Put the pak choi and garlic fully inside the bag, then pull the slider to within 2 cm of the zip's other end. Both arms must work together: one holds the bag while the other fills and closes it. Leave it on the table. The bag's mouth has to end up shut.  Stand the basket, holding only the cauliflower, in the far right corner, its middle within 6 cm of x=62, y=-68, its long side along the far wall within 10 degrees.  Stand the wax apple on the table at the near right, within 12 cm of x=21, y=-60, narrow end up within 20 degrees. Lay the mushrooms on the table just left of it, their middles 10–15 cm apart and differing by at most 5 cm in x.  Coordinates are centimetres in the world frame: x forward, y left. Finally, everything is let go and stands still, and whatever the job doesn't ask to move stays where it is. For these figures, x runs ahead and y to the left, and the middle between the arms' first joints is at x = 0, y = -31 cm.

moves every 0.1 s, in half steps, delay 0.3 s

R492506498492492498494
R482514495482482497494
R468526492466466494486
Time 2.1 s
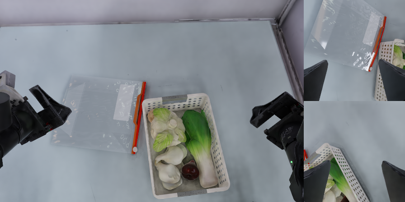C563 R572651320513552584580545460085 L439652317514563576585453523084

R457528488456452490489
R447522487452442490482
R443520483451436487489
R439522479448432489482
R441524475448432489489
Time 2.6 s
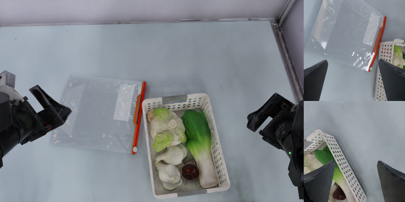C563 R568659319502569572587534465066 L439652317514563576585453523084

R441524473446432489482
R443526469446432489489
R441534471456444492484
R443548473466454494491
R453548478480472497491
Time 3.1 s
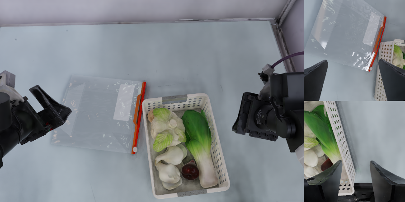C563 R555669315484593534598519495038 L439652317514563576585453523084

R463544484490484499500
R478530491496494500500
R488516499
R494504506
R496502504
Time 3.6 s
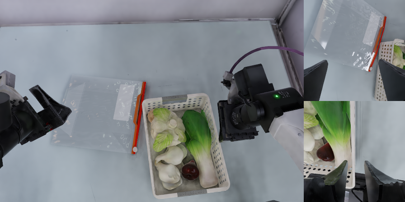C563 R548678310482596519598517509028 L439652317514563576585453523084

hold
hold
hold
hold
hold
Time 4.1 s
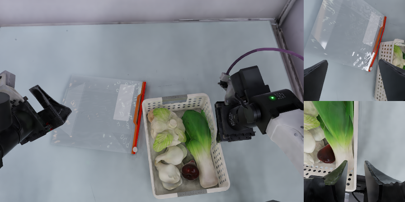C563 R547678311481596520598517509028 L439652317514563576585453523084

hold
hold
R496516500
R490532499
R490548499500498500500
R490552503
